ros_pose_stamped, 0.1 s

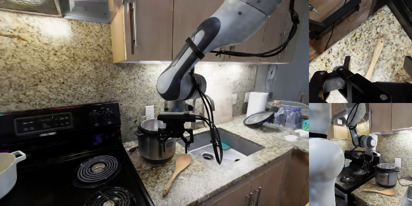R 429 129 199, -22 10 -97, 59 81 -5, 85. Camera 4 423 537, 88 -42 -24, -43 -90 -1
pose: {position: {x: 0.4289, y: 0.1289, z: 0.1991}, orientation: {x: -0.311, y: -0.943, z: -0.011, w: 0.120}}
gripper: {position: 0.0852}

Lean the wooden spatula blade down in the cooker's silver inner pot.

pose: {position: {x: 0.4396, y: 0.1282, z: 0.1624}, orientation: {x: -0.366, y: -0.922, z: -0.029, w: 0.121}}
